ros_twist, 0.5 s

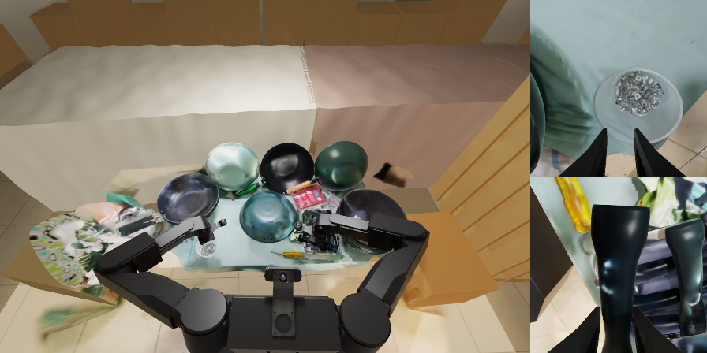R 387 -181 106, -2 1 -100, 96 -28 -3, 28. L 394 331 123, 18 7 -98, -87 -46 -19, 22. Camera -107 37 1171, 64 2 -77, 2 -100 -1

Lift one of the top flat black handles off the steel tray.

right_twist: {linear: {x: 0.045, y: 0.116, z: 0.017}, angular: {x: 0.21, y: 0.02, z: 0.20}}
right_gripper: {position: 0.000}
left_twist: {linear: {x: 0.017, y: -0.057, z: 0.048}, angular: {x: 0.27, y: -0.53, z: -0.37}}
left_gripper: {position: 0.033}
